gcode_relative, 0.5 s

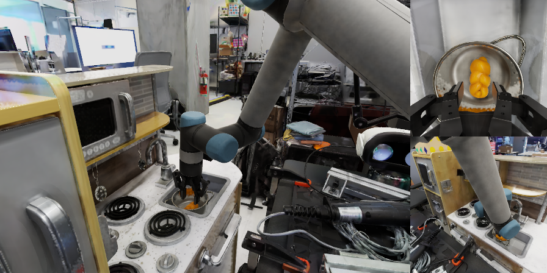R 628 -118 1, 7 -2 -100, -100 3 -7, 42. Camera 291 439 482, 42 -83 -37, -89 -45 0

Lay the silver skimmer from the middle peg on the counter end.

G91 G1 X-21.5 Y45.1 Z38.8 A-6.0 B-3.7 C17.4 S42.3
